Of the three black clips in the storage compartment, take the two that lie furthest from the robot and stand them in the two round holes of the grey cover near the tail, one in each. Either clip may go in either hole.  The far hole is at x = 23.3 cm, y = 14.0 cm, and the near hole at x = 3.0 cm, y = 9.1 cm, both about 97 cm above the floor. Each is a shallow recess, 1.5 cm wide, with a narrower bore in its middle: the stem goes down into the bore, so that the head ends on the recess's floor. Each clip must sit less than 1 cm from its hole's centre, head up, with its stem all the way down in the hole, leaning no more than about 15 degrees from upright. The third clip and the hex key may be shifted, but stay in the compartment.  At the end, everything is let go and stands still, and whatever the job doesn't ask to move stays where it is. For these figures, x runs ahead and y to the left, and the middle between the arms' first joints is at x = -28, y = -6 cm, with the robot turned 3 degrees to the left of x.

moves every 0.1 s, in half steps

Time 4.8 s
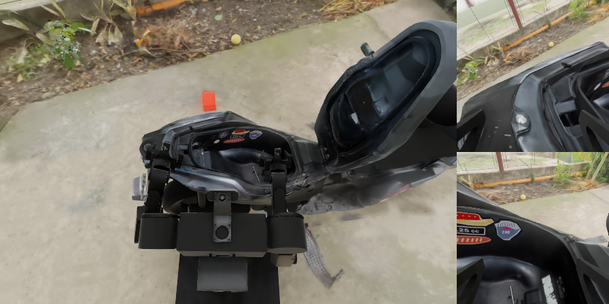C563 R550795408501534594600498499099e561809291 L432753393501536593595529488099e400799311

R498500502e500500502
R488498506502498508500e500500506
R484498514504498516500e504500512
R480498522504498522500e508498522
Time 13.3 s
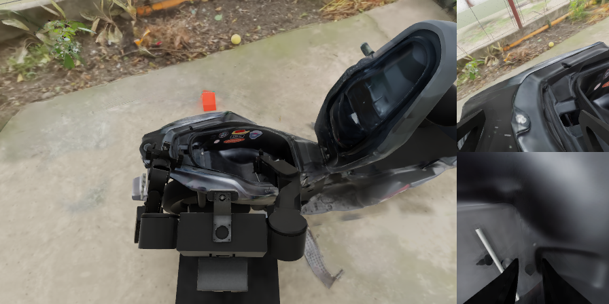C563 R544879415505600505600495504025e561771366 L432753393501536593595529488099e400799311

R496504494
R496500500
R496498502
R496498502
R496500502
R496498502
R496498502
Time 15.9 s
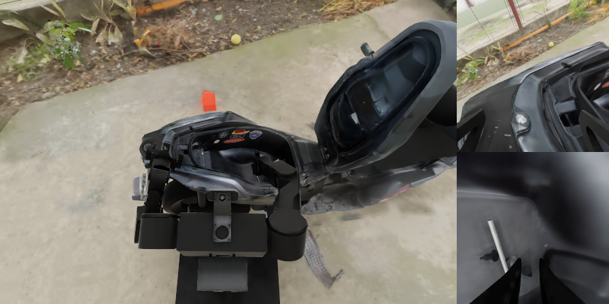C563 R542880414506600506597493523019e559771367 L432753393501536593595529488099e400799311

R502500498498480494500
R502498500500494496500
hold
hold
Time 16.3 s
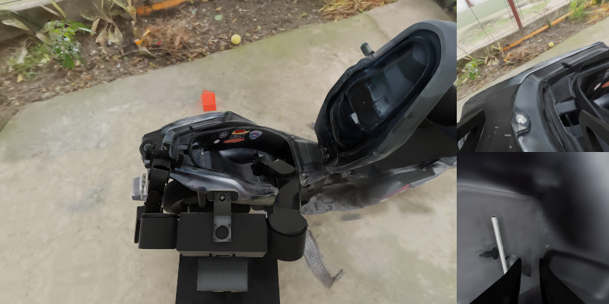C563 R542880414507600506596491528019e559771367 L432753393501536593595529488099e400799311

hold
hold
R502498502500500500489
R502498502500500500489
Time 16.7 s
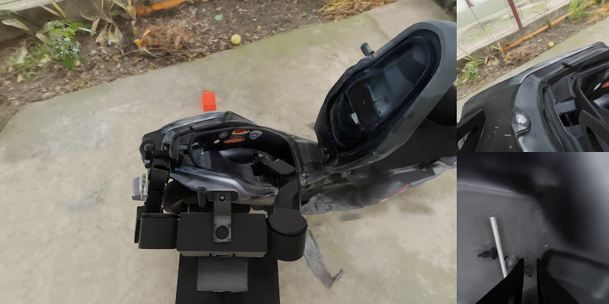C563 R542880414508599506595491528011e559771367 L432753393501536593595529488099e400799311

R498498502500500500495
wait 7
R502496506
R502490512
R502484518
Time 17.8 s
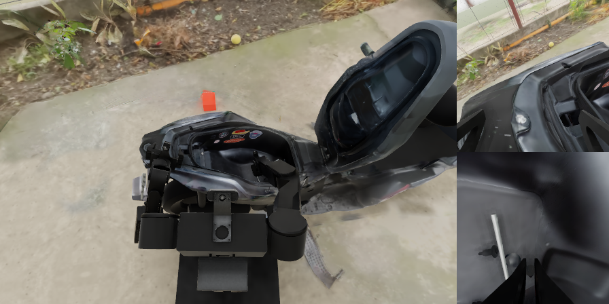C563 R542880414508600505595491529008e559771367 L432753393501536593595529488099e400799311

R504476528
R504464530
R502458524
R492426522502496506500
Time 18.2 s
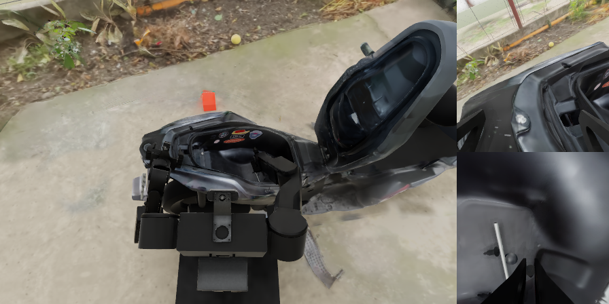C563 R542873417509599505595490529008e562766369 L432753393501536593595529488099e400799311

R494396522504494508500
R474380516510484518500
R446384500512474526500
R420392481512470528500
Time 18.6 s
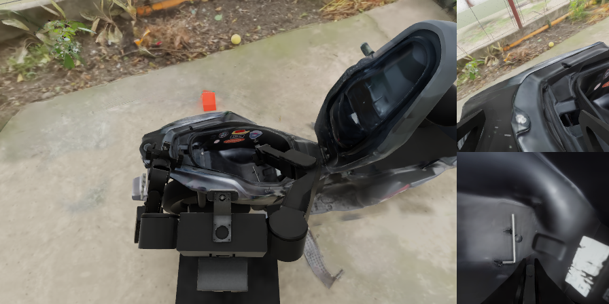C563 R539853419499600510592497538008e578754370 L432753393501536593595529488099e400799311

R414392483514470528500
R414388489516472530500
R422388493516474530500
R424392489516474528500
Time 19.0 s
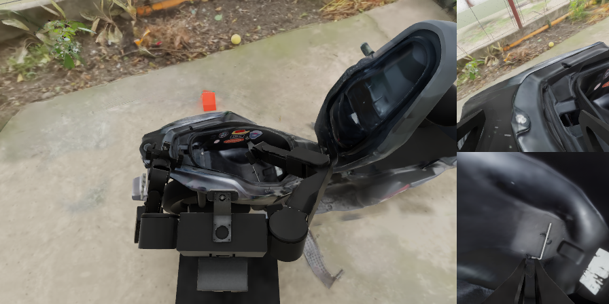C563 R524835415478596516583509555008e586746369 L432753393501536593595529488099e400799311

R424394487516474526500
R422392485516472526500
R422392485518474526500
R426392483518476526500
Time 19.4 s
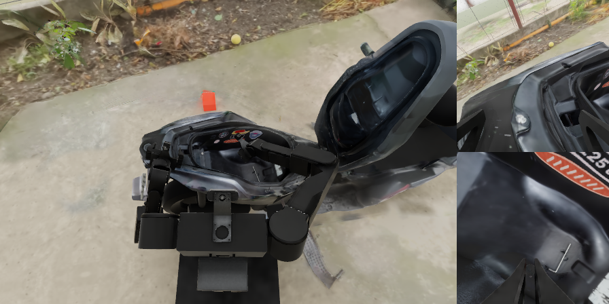C563 R509816412460589519570516570008e590740368 L432753393501536593595529488099e400799311

R428392477518474528500
R428394475518474528500
R432396473520476526500
R432396465520474526500
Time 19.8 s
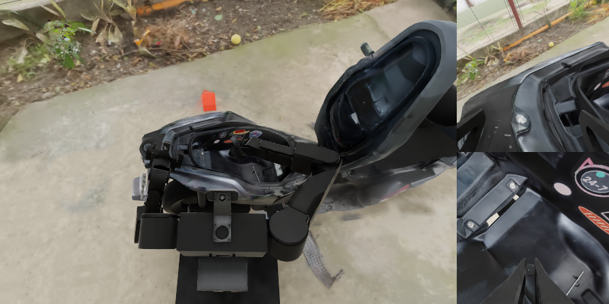C563 R495798406441578520553519583008e592737368 L432753393501536593595529488099e400799311

R432396457520474528500
R436398456520474528500
R438402450518474526500
R440404450520476526500
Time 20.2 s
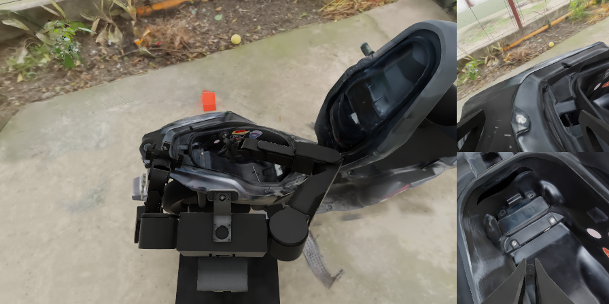C563 R483782397425565516535517592008e592735368 L432753393501536593595529488099e400799311

R438404444520474528500
R438408436520472528500
R436410436520472528500
R439416434520472528500
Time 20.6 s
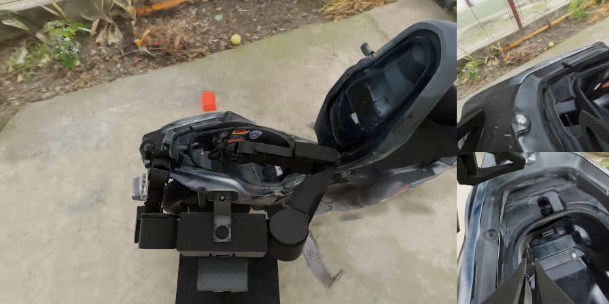C563 R473767386413548509516510598008e591735369 L432753393501536593595529488099e400799311

R439420434520474528500
R448454446514480522500
R460484462510486516500
R472504476504492510500
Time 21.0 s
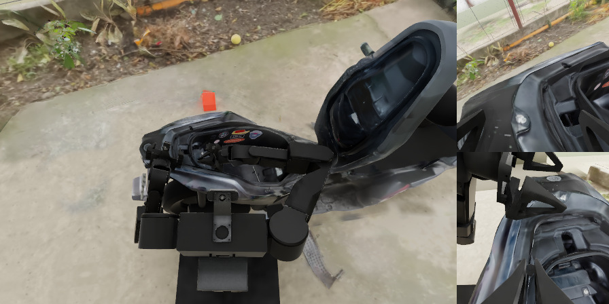C563 R464759378407536503504501600008e586737372 L432753393501536593595529488099e400799311

R478508482502494508500
R480504484502494506500
R486508492
R490512498
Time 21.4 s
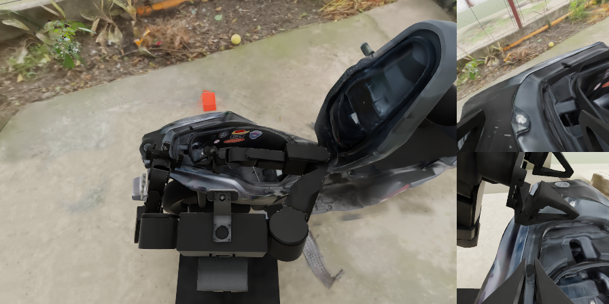C563 R461759375405533501500499600008e584740372 L432753393501536593595529488099e400799311

R492518502
R492516500
R492514498
R492514498
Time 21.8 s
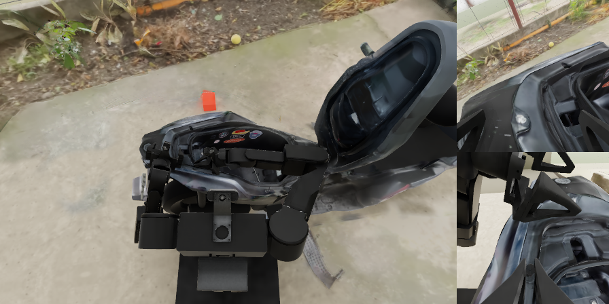C563 R460762375406533501501499600009e583741372 L432753393501536593595529488099e400799311

R494510500
R494506500
R496504500
R496502500
R496502500
R496502500
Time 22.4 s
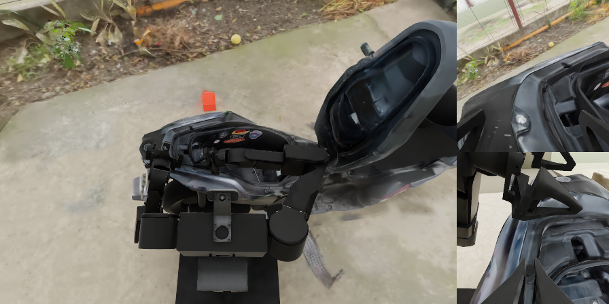C563 R460762375406533501501500600009e583741372 L432753393501536593595529488099e400799311

R496502498
hold
hold
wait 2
R498506500
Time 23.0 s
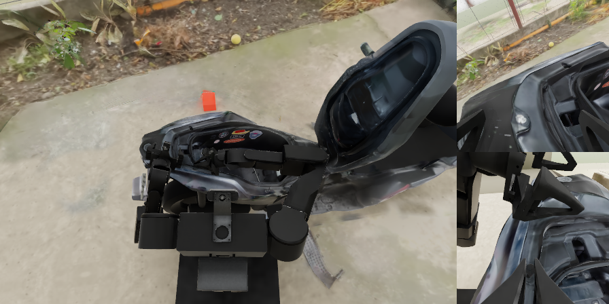C563 R460763375405533500500500600009e583742372 L432753393501536593595529488099e400799311

R498512500
R498518498
R500514498
R498512498
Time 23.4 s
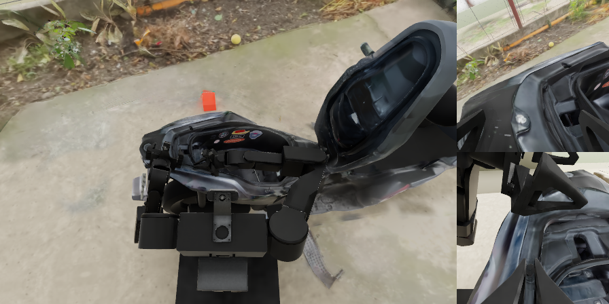C563 R459765375405533501501500600009e582743372 L432753393501536593595529488099e400799311

R496512500
R496510500
R498504500
hold
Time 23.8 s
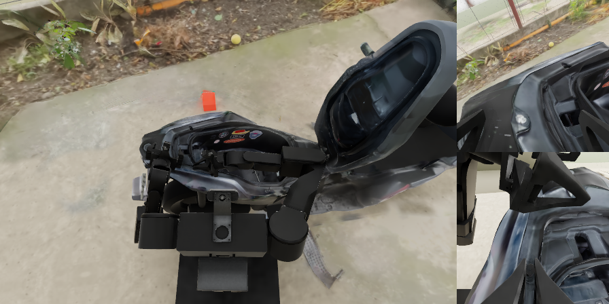C563 R459767375405533501501500600009e581744372 L432753393501536593595529488099e400799311

hold
R500500498
R498502498
R498504498
R498506498
R498510498
R498510500
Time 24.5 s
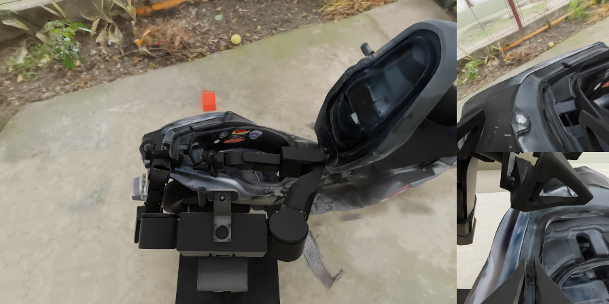C563 R458768375405533500500500600009e581745372 L432753393501536593595529488099e400799311

R498508500
hold
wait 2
R500502500500500500509
R500500500500500500509
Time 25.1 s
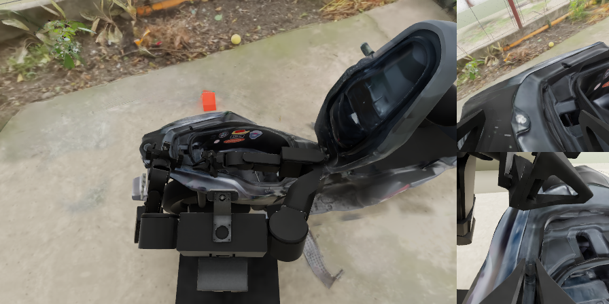C563 R458768375405532501501499600013e581745372 L432753393501536593595529488099e400799311

R500500498500500500508
R500500494
R500500496
R500500496
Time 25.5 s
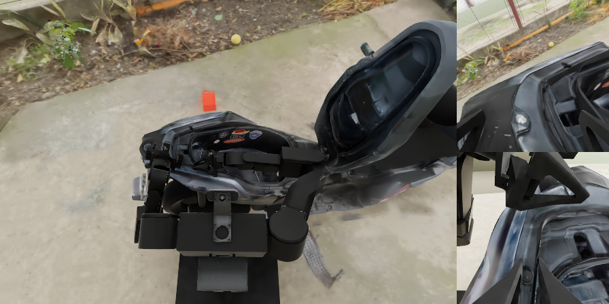C563 R458768376405532502501499600016e581745372 L432753393501536593595529488099e400799311

R500502496
R518472506494508498500
R536442516488516494500
R550446532488524496500
R558464558490532496500
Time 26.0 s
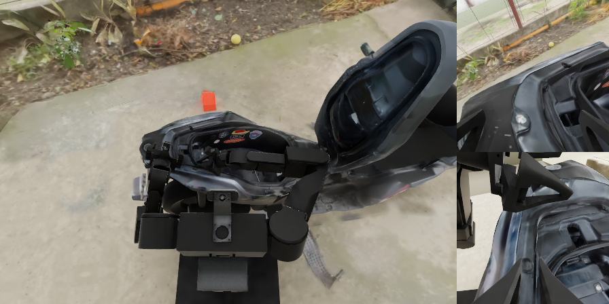C563 R464765378408538508512510599017e585743370 L432753393501536593595529488099e400799311

R558498560484534494500
R556508560484534494500
R552516550480532494500
R550522548480534492500
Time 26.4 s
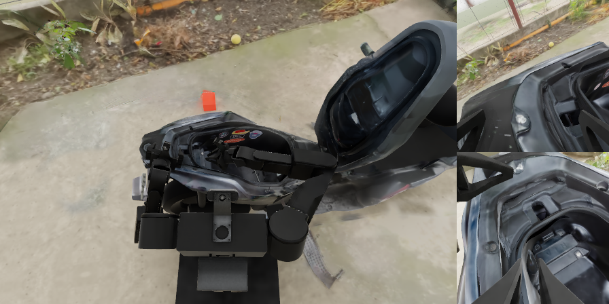C563 R473769388414547522535522591017e591743367 L432753393501536593595529488099e400799311

R550528548482534492500
R550530544482532494500
R552538544478534494500
R554542548478534492500
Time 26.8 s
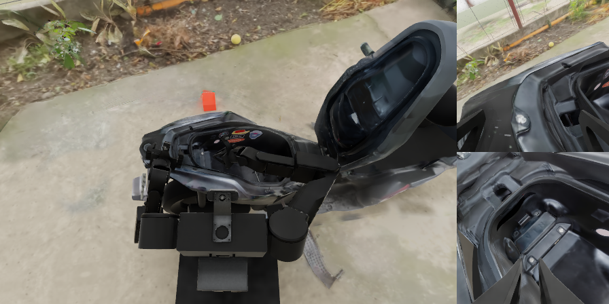C563 R481778393423556530554533578017e594746364 L432753393501536593595529488099e400799311

R552542546480534492505
R554546552480536492505
R538524538488522496500
R538528538488524496500
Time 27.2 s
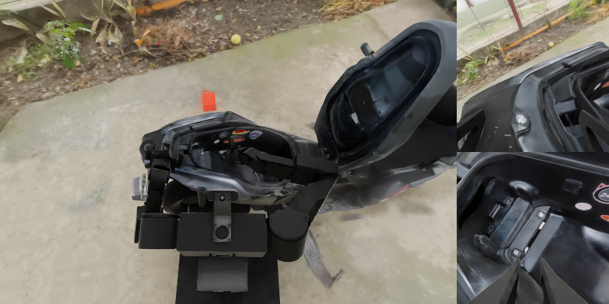C563 R488787398431564534567539563021e594749362 L432753393501536593595529488099e400799311

R548536544482532494500
R538530534488522494500
R536530534488522494500
R542538536482530494500
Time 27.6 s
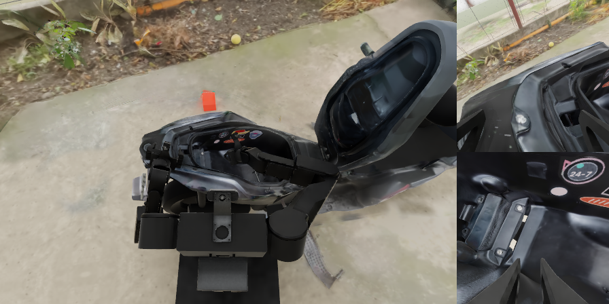C563 R494796402440571536578542547021e594751361 L432753393501536593595529488099e400799311

R534530532486524496500
R530532528486522496500
R534538532482528496500
R528530528488522496500
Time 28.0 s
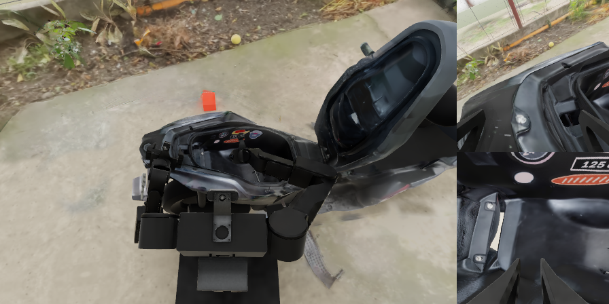C563 R500805405448578535585543530021e593755360 L432753393501536593595529488099e400799311

R532532528488522496500
R536538530482528496500
R544556530476534494500
R544558530476534494500
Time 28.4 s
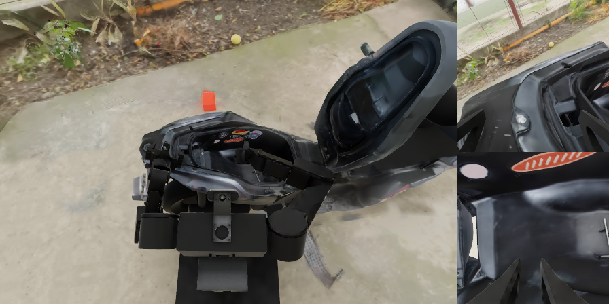C563 R506815407457585531590542509021e591759359 L432753393501536593595529488099e400799311

R544554532478534494500
R544554532478536494500
R546556528476536494500
R544556526476536494500
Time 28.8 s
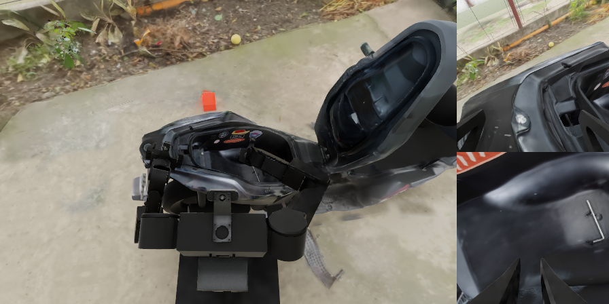C563 R513827410467591524591537483021e588764359 L432753393501536593595529488099e400799311

R546558524478536494500
R544558524478536496500
R544562518476538496500
R546562520476538494500
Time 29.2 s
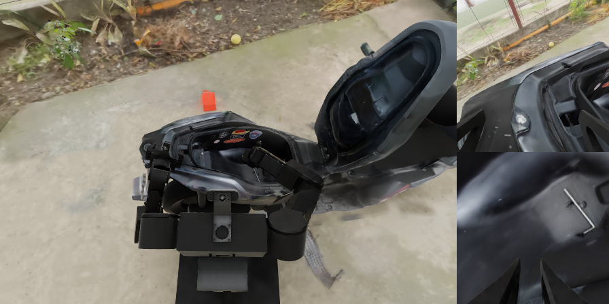C563 R520840411474596515586529458021e583769358 L432753393501536593595529488099e400799311

R544562518478536496500
R544564516478538496500
R534542512486526496500
R532544510486524496500
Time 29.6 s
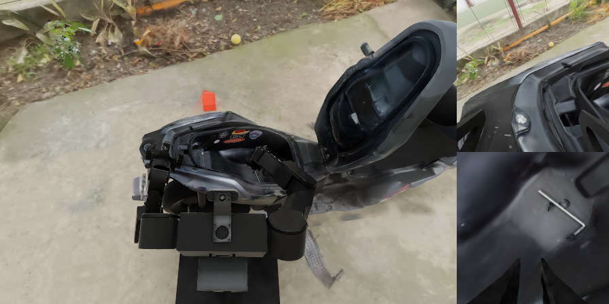C563 R525851412479598506577521440021e577773359 L432753393501536593595529488099e400799311

R534552512484528496500
R530548510484528498500
R524554506490522498500
R520554510494516500500
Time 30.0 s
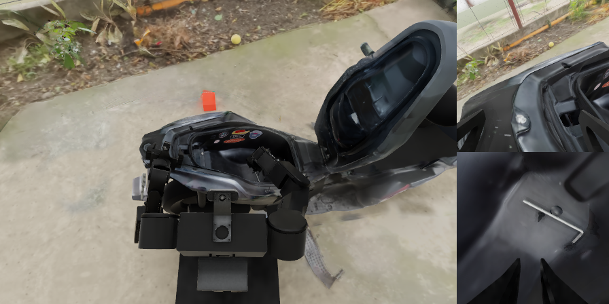C563 R528861413480598502570516430021e571775360 L432753393501536593595529488099e400799311

R516554504492514500500
R518544504494514498500
R520532506496512496500
R516524504496510498500
